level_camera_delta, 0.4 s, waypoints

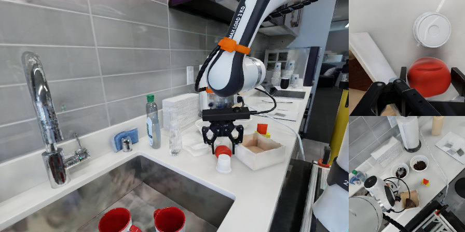R 165 322 538, 7 99 -10, -97 10 21, 61. Camera 353, -1 31 95, 100 4 0

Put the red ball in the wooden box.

R500499500500500500452
